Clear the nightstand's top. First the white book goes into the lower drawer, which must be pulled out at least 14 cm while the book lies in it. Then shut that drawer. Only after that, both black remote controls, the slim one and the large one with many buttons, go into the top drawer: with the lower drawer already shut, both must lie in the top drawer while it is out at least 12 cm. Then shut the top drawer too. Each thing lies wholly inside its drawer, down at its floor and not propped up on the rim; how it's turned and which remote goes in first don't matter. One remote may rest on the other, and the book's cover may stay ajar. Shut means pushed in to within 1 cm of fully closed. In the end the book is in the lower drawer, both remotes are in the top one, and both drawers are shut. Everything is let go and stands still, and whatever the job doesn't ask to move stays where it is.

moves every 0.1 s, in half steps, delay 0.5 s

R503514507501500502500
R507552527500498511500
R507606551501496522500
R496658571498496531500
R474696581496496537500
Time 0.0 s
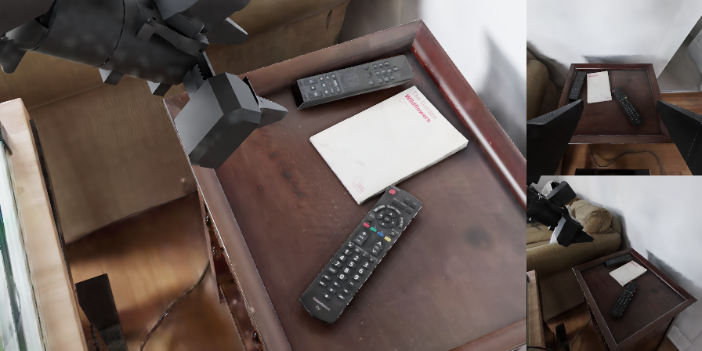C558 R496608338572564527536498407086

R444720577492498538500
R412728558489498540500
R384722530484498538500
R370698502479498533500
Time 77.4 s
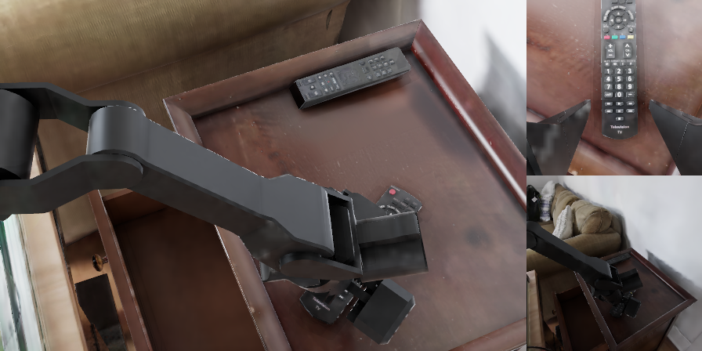C558 R519685325525593528578498438070

R500508500
R501506502
R501506502
R500504500501500502460
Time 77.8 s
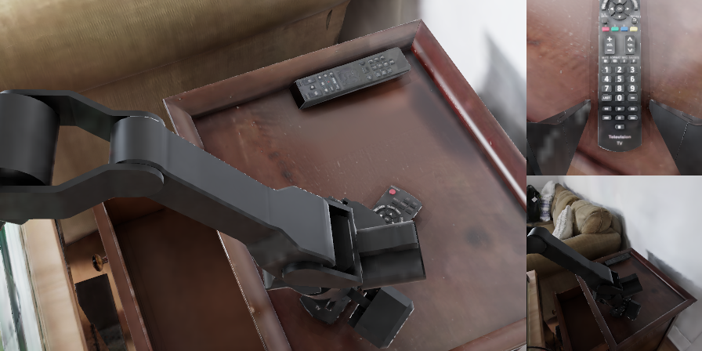C558 R519691325525593528579498438070

R500502500500498500460
R500498500500498500460
R500500500500500500460
R500498500500500500460
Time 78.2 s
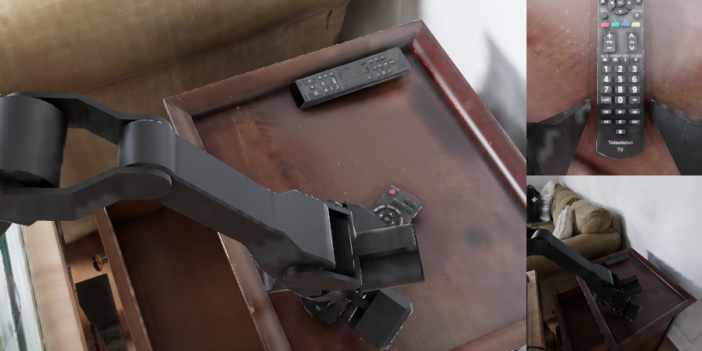C558 R519692325524593528579498438070

R500500500500500500460
R500486500
R500476500
R500468500
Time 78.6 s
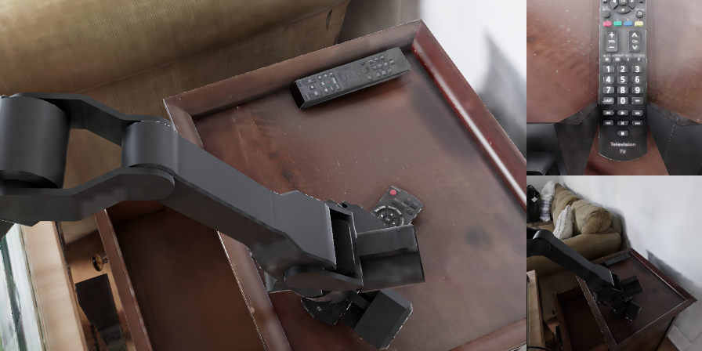C558 R519692325524593529579499439045

R500468500
R500468500
R500470500
R500468500
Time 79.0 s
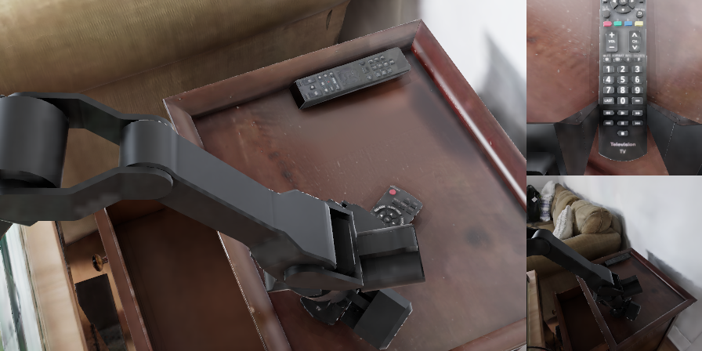C558 R519690325524593528579499439045

R500480500
R500492500
hold
hold
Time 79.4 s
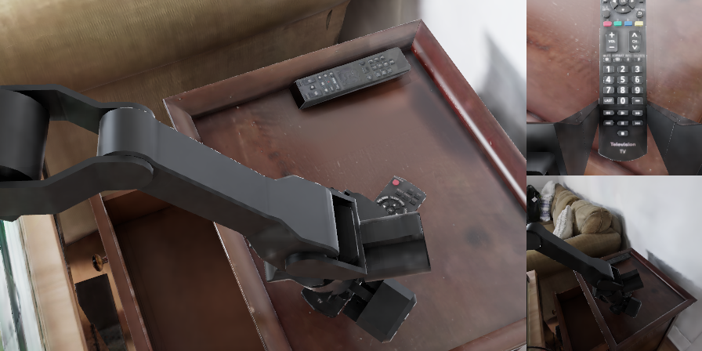C558 R519683325524593529579499439045

R491496499498498501490
R463488496495494504490
R429476491492490508490
R395468489488486512490
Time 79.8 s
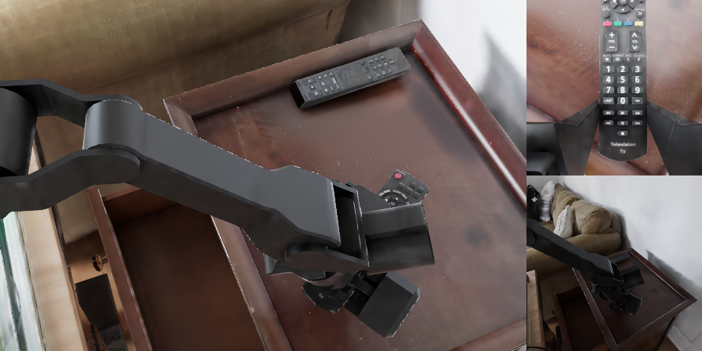C558 R519682325524593528579499439045

R369466484485482515490
R352468479483478516490
R341474475484476518490
R341484475486476517490
R352492475487478516490
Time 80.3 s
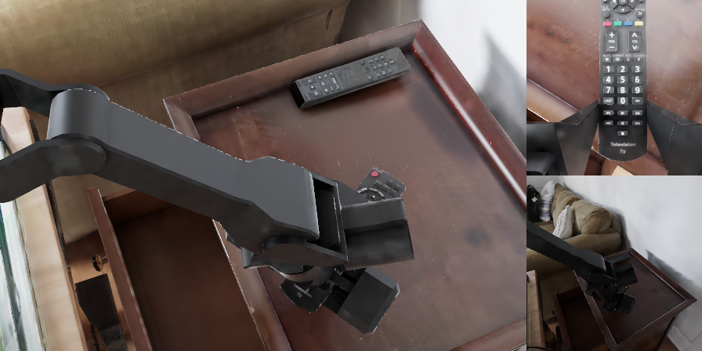C558 R503676324516596524583500445045

R372500477488480514490
R403500481491484510490
R441502489494490507490
R477502497
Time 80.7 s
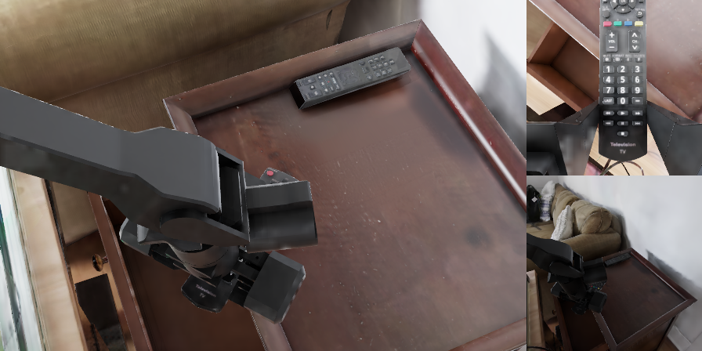C558 R476671320503599516590504457045

R496500500
hold
hold
hold
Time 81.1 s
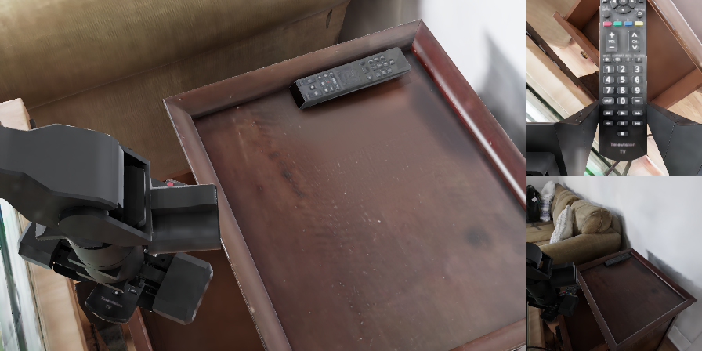C558 R456670316494599510594509467045

R502510499488504503490
R504518500476506506490
R506522499468508507490
R506522499470506506490
R506522499470506506490
R507520501469504505490
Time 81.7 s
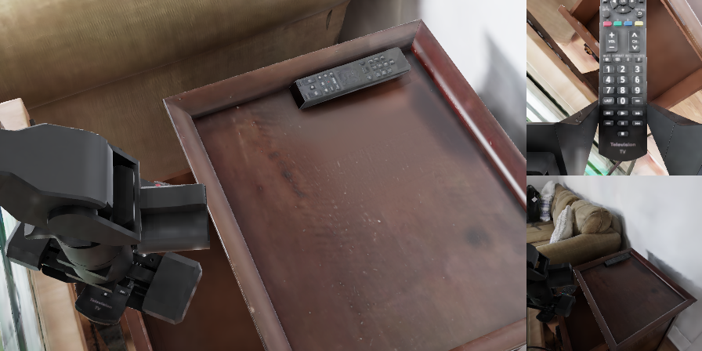C558 R456671316493599508594509467045

R507520501469504505490
R506520499469504505490
R510520502481514502490
R513520505495524498490
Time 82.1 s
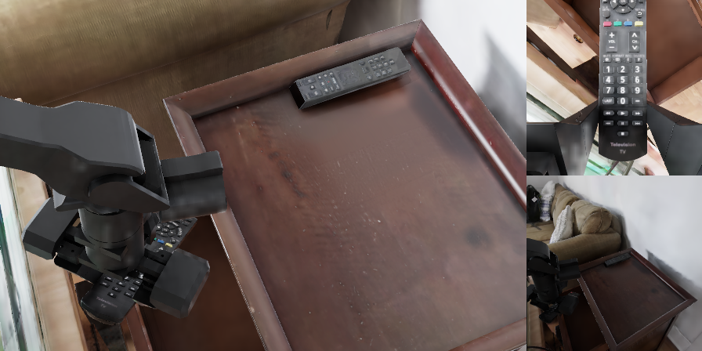C558 R457675316488598484592505462045

R514520507502530499490
R516520506502530499490
R517520508501530497490
R514520507501530497490
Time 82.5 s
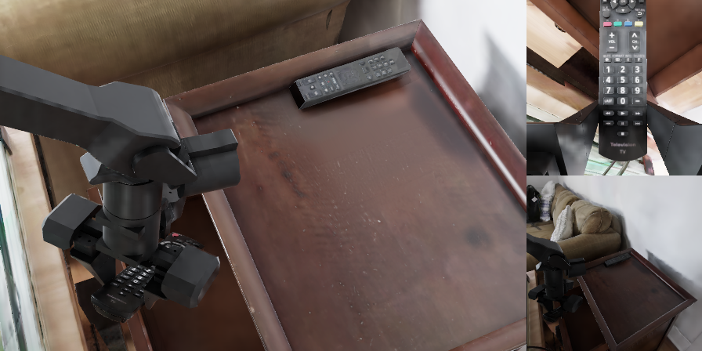C558 R458679316485594469589500455045

R514520507502530499490
R516518506500530500490
R517518508500530500490
R515520509500530500490
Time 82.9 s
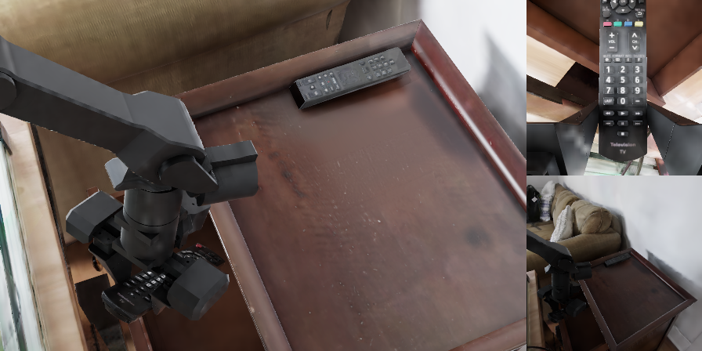C558 R461683317480594473578499438045

R517522508503524497490
R518522507505518491490
R518520505504514489490
R516522506505514491490
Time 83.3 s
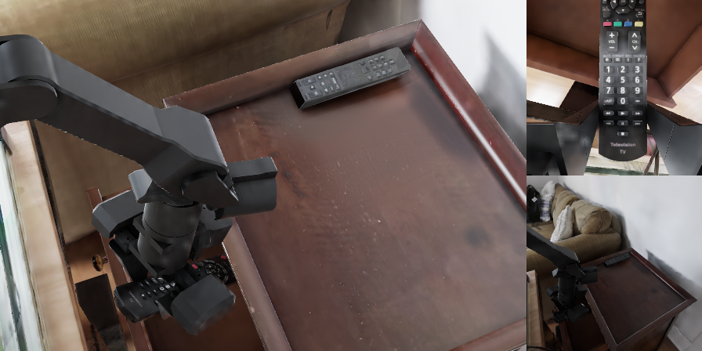C558 R463687318476594477566499425045

R517522508505516491490
R517520508505514491490
R517520508507514491490
R517522508507516491490
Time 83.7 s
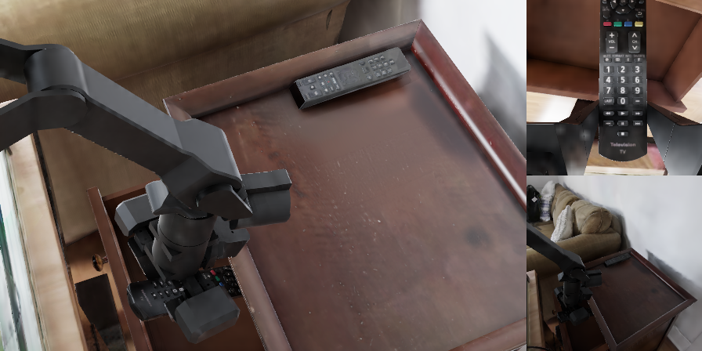C558 R466691320478596483554498416045

R516522506506516493490
R514522507508508483490
R511524506512502473490
R511528506513500470490
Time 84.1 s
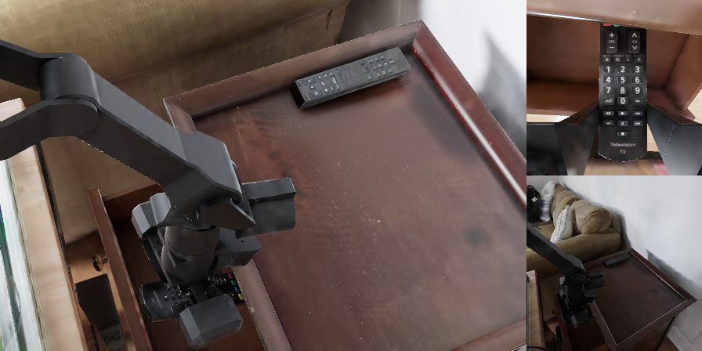C558 R469696321482598489544498410045

R511526504513500470490
R511526504513500470490
R511526504513500468490
R506526504510498474490
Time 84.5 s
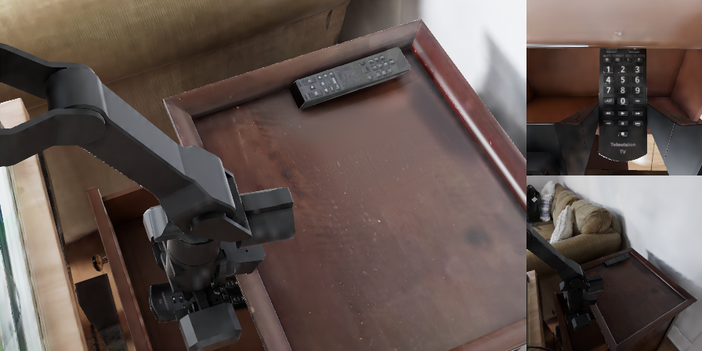C558 R471700323492600495539498408045

R501528502508498479490
R499528498508500483490
R499528498507500482490
R500528500507500482490
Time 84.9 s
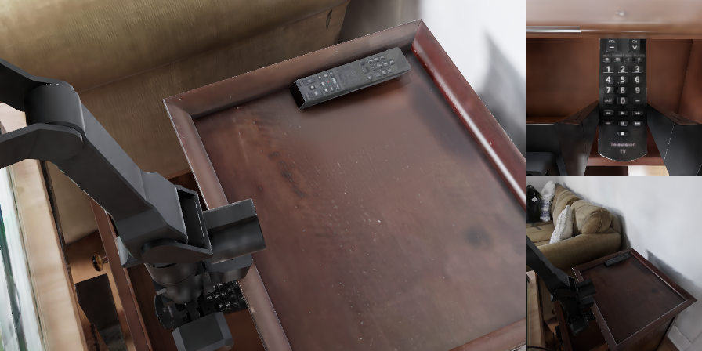C558 R474706323516599505538498408045

R498528501507500482490
R503524501504500489490
R505524502
R508524503
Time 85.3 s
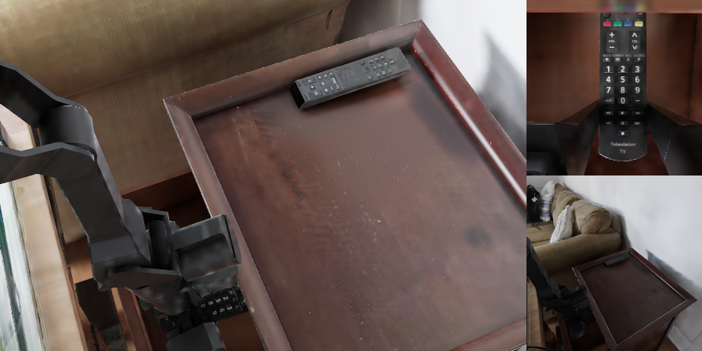C558 R474712323528595510538498408045

R508524503
R505518502501500497490
R505516502
R503510501
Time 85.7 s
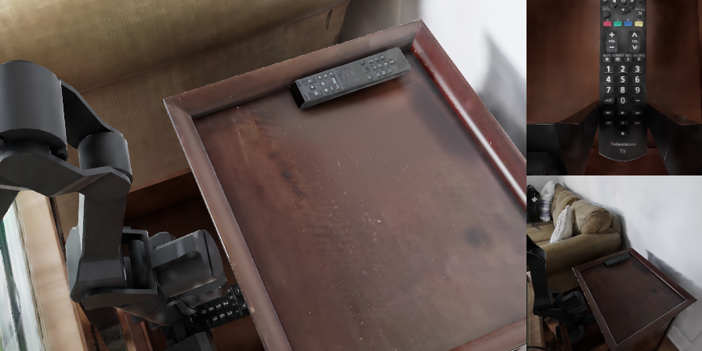C558 R474718323533593512538498408045

R503508501
R501506502
R503504501
R503502501502500499516
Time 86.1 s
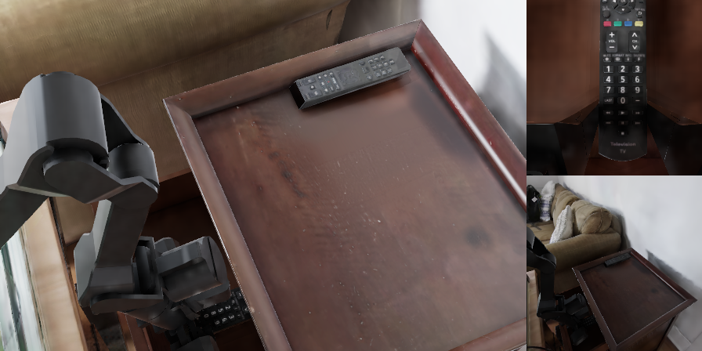C558 R475721324535593512538498408045

R503500501502500499516
R502500499500500500516
hold
hold
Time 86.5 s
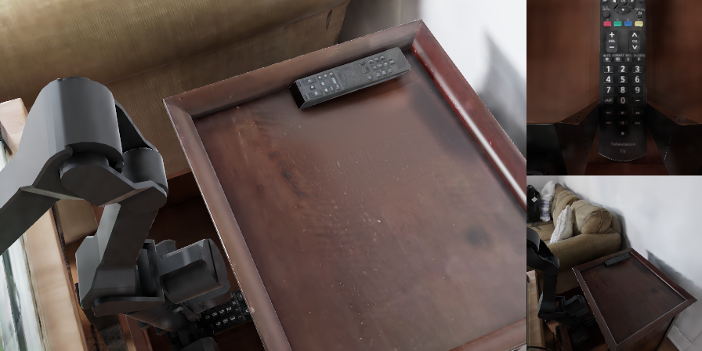C558 R475722324535593512539498408045

hold
hold
hold
R497488499
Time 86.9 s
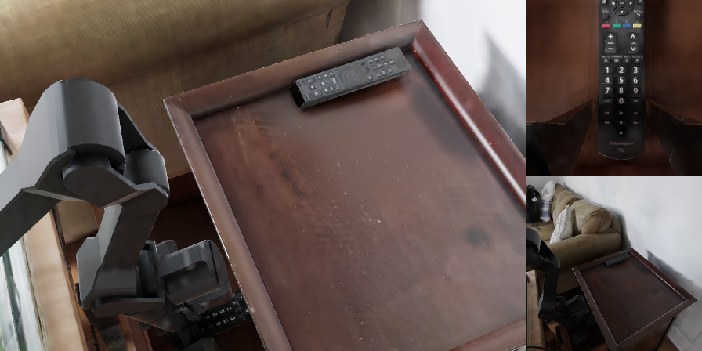C558 R475722324535593513538499408060

R495476498499500503500
R489472496498500505500
R488474497497500508500
R489472496498500505500
R489472496498500505500
R492478497
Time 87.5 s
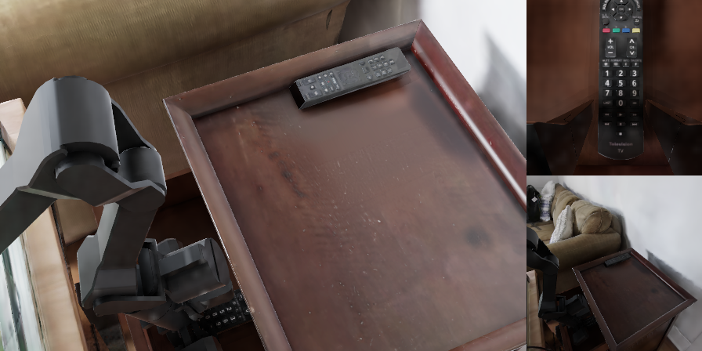C558 R475719324534593513538499408060

R494478501498500505505
R494476502497500508505
R495472504497500508500
R495470504498500505500
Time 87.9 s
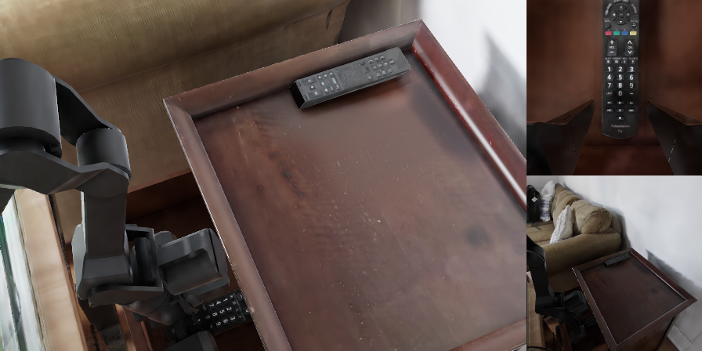C558 R473714323531594511538499408060

R497474503498500505500
R496476502498500505500
R497472503498500505500
R493472505497500508500
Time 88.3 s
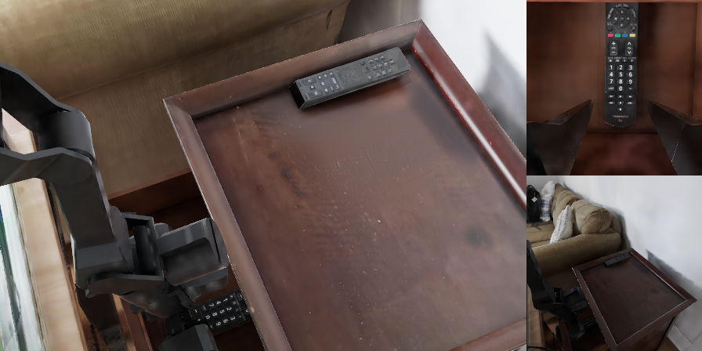C558 R472708324526596510539499408065

R495472504497500508500
R496474502498500505500
R498474505
R497474508498496501500
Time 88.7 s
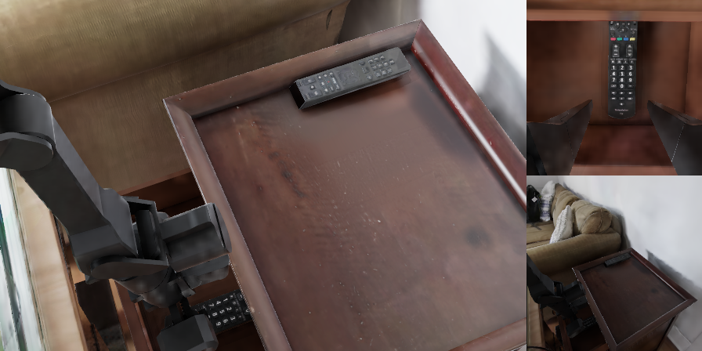C558 R472704324524597509539499408065

R496472511497494499500
R497470508499492498500
R499476507499494498500
R498478505499496498505
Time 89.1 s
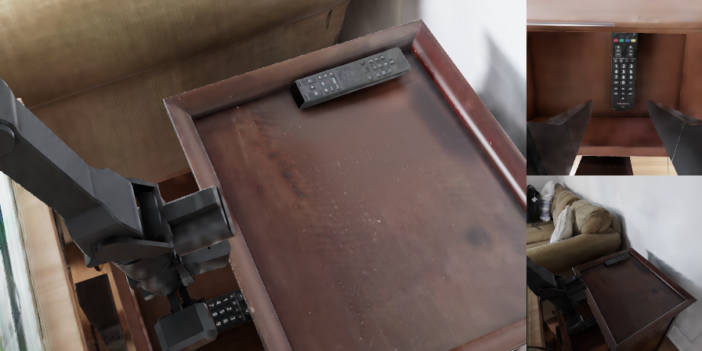C558 R471698325520598507539499408065

R497476508499494498505
R497472508499494498500
R498470510499494498500
R499478507500494500500
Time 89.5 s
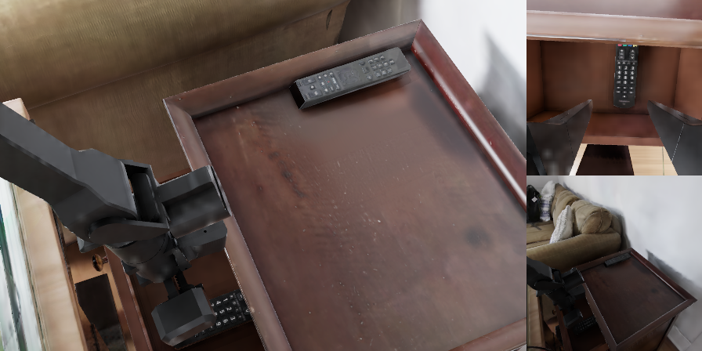C558 R470692327521598507544497410066

R499490503
hold
hold
hold
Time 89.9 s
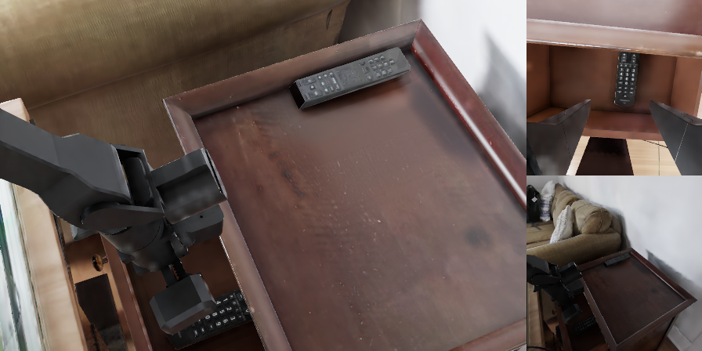C558 R470687328522597507546496411070

R503498503
R513494510
R526490519499502498500
R540484528
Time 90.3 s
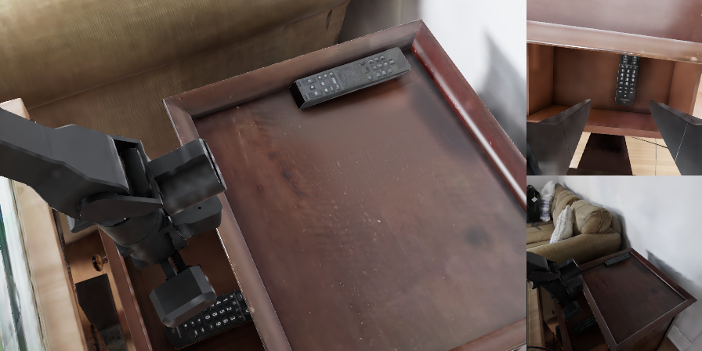C558 R470686329521597508548496412070

R553480538501502497500
R562478547
R568478558501502497500
R574476566500504496500
R575476574502504495500
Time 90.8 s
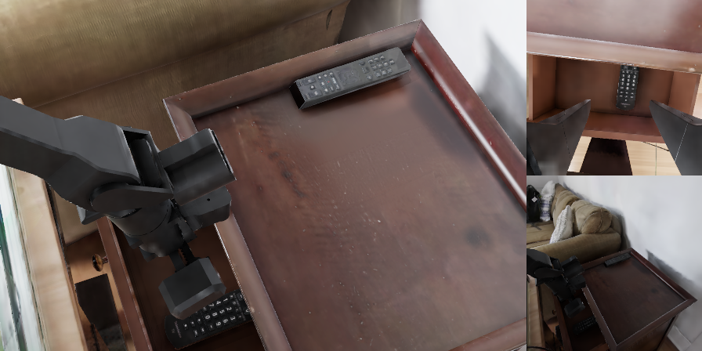C558 R475684332522597507547496412070

R575478583502504495500
R571482589503504497500
R568484593503504497500
R561488596505504496500
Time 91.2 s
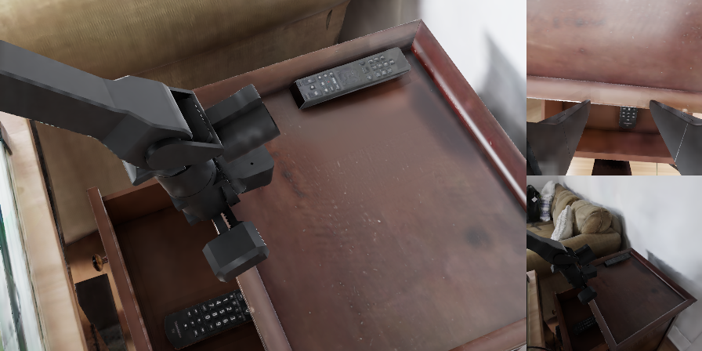C558 R488680343525597508546495411070

R555492598504504494500
R548496597504504494500
R538500594
R530502590503504497500
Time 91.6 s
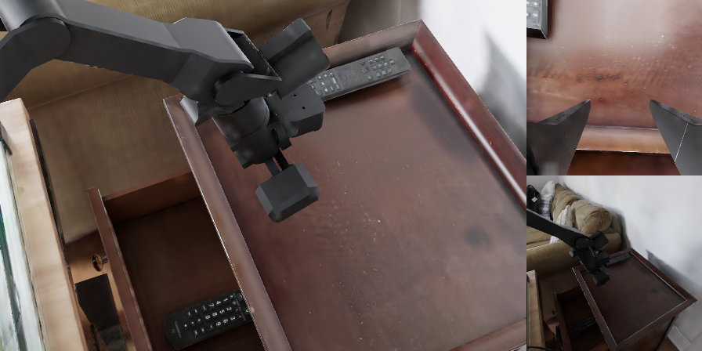C558 R505676363528596509543496410070

R522504582505504496500
R518506573506504498500
R513508566
R507506556504502498500
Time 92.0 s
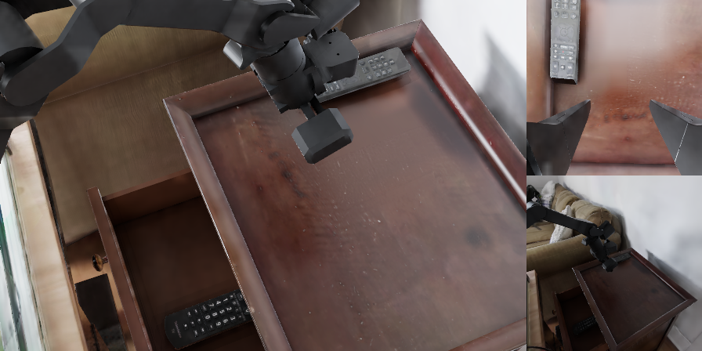C558 R513676380532594510541496409070

R502508545
R501506532
R501504517
R502502506
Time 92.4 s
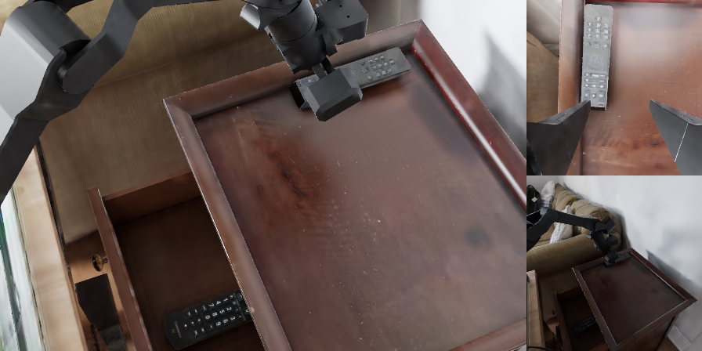C558 R517678397534593512539498408070

R502502499
hold
hold
hold
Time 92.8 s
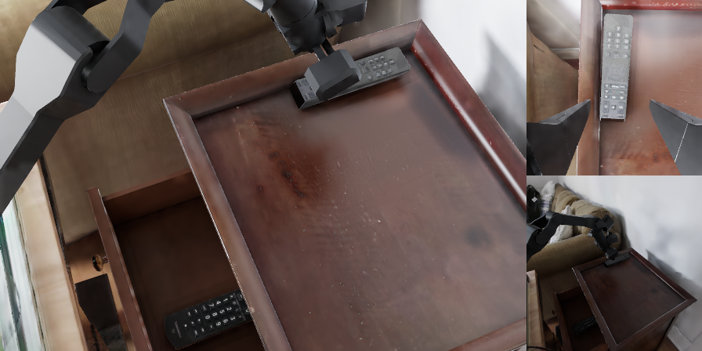C558 R517679403534593513539498408070

hold
hold
R499510503502504499493
R500524500502508499493
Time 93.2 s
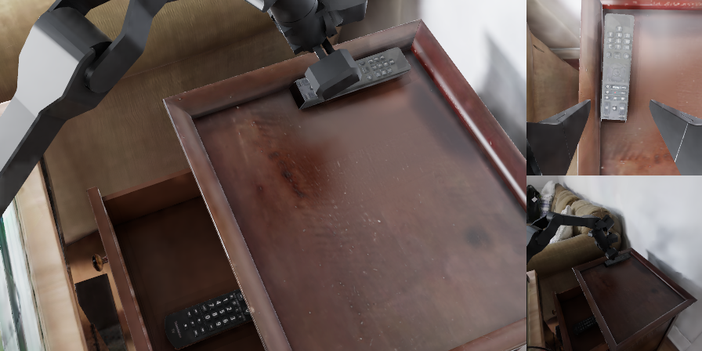C558 R517679403534593513539498408070

R500530500500508500500
R500526500500506500500
R503524501
R506526504
R505518502
R503512501
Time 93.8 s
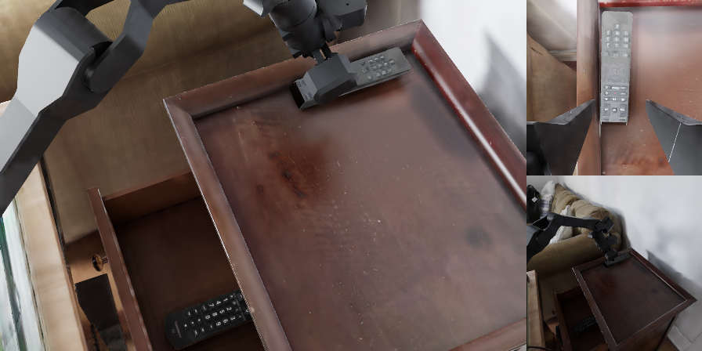C558 R517682403535593512535499406064

R500508500
R500508500
R499512498
R502514499
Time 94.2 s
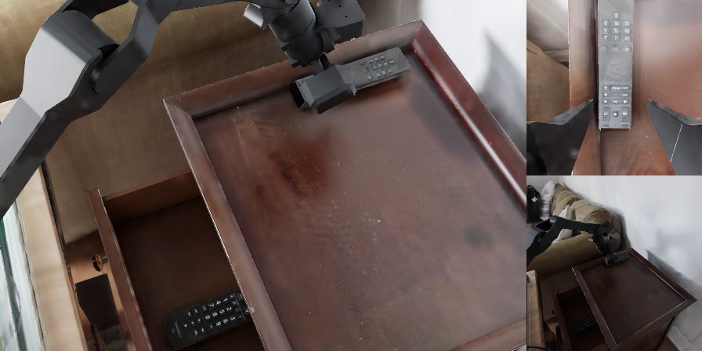C558 R517687403535593511534499406063

R501514497
R502512495
R502510495
R501508497
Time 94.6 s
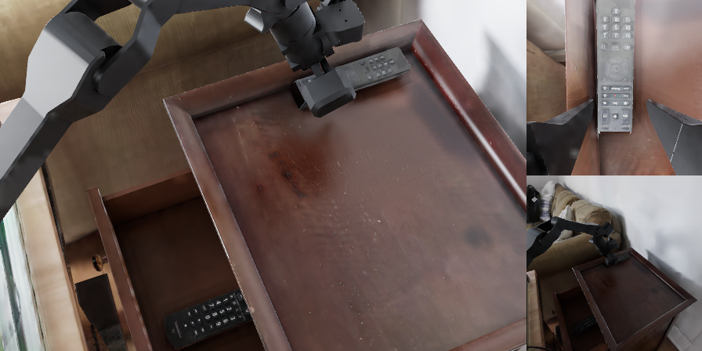C558 R517689403536593512534499406063

R499506498
R499504498
R500504500
R500502500500500500460
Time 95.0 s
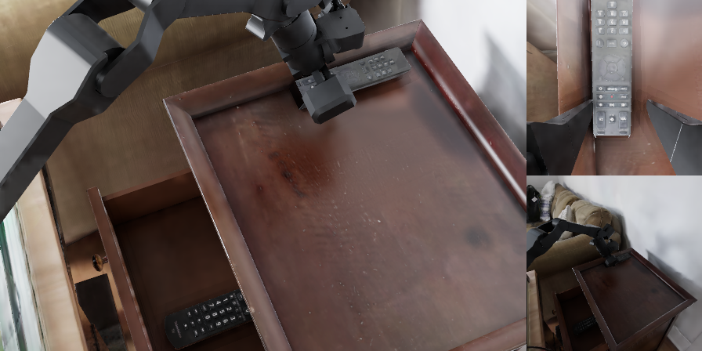C558 R518691402536593512534499406063

R498502501500500500460
R500502500500500500460
R500500500500500500460
R500500500500500500460
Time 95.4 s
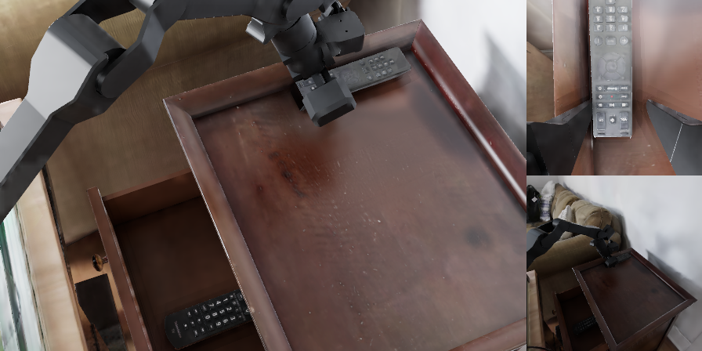C558 R518692402536593512534499406063

R500500500500500500460
R500488500
R500476500
R500468500
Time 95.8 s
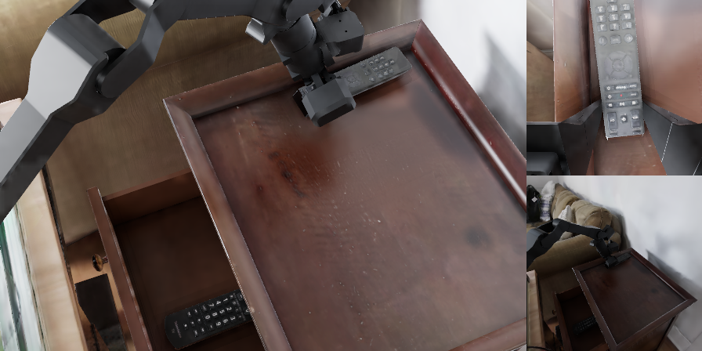C558 R518692402536593512534499406042

R500466500
R500466500
R500468500
R500466500
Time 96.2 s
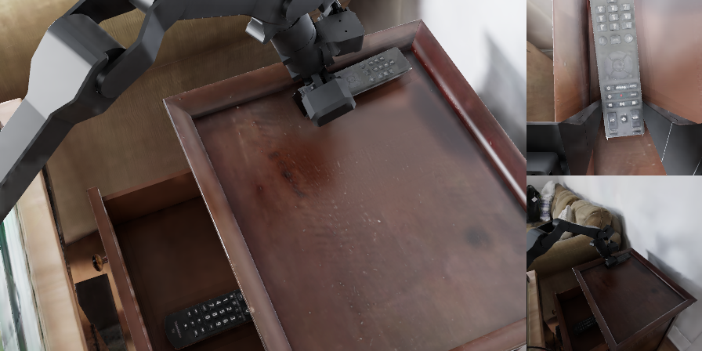C558 R517691402535593511534498406042

R501478502
R501492502
hold
hold
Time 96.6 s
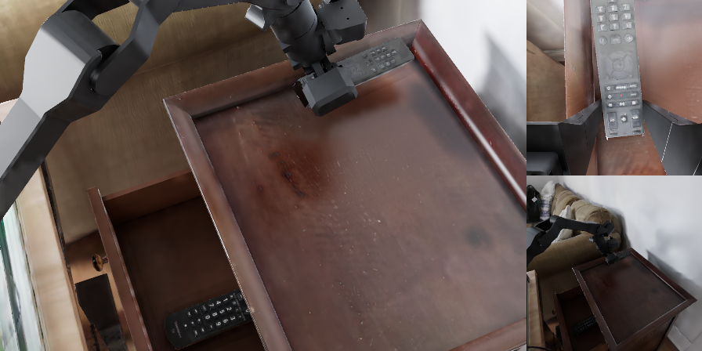C558 R518683402535593511534499406042

hold
hold
R498498496
R494490487498496501490
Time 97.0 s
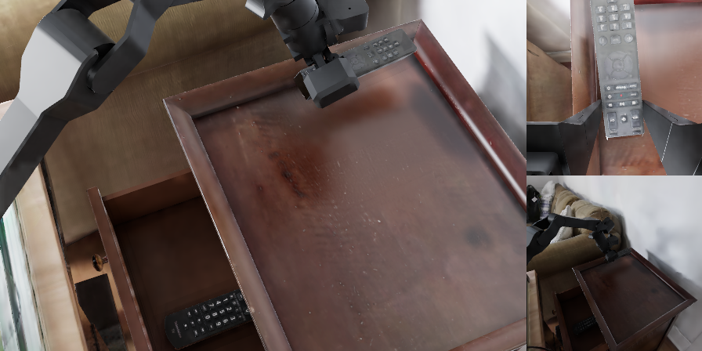C558 R518682402535593511534499406042

R485486476494490502490
R476478465491486504490
R466474451489482505490
R457470440488478507490
R447470432489474509490
R436470423487470510490
R426472414487468510490
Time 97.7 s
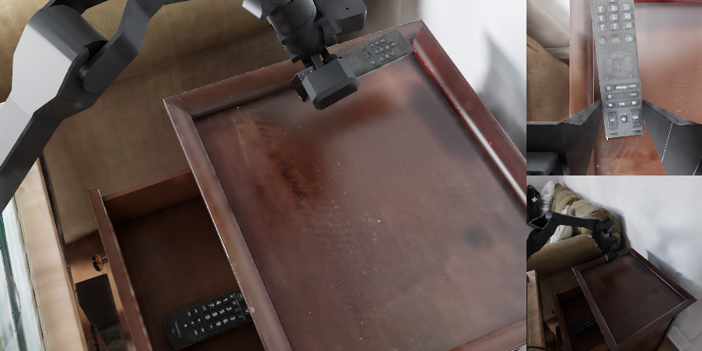C558 R514678396533594510541496409042

R417476407487468510490
R409484404488468512490
R404490404488466514490
R399496406490466513490
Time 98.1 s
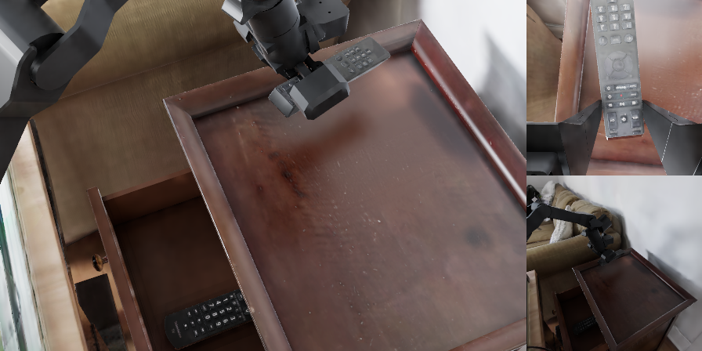C558 R504671382525597508557492418042

R397502407492466512490
R397510412494468511490
R402516418495470513490
R407520427497472512490
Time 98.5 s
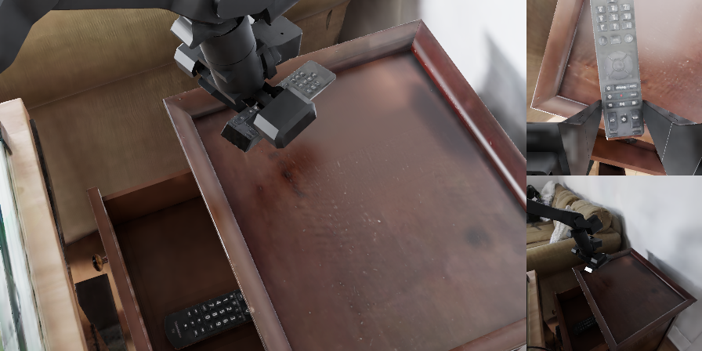C558 R488667366516598505573492432042

R416520436498474510490
R425520447499478507490
R441518458499484507490
R456516469501488506490
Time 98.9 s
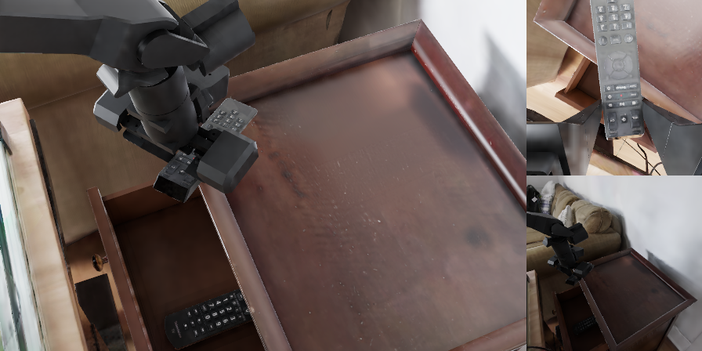C558 R468667348507600504587496450042

R473510483500492504490
R489506494
hold
hold
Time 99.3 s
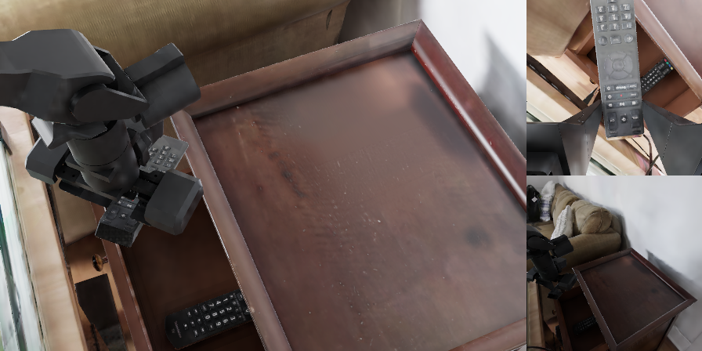C558 R453671336500600504593502464042

hold
hold
R500510500488504503490
R502518499473508509490
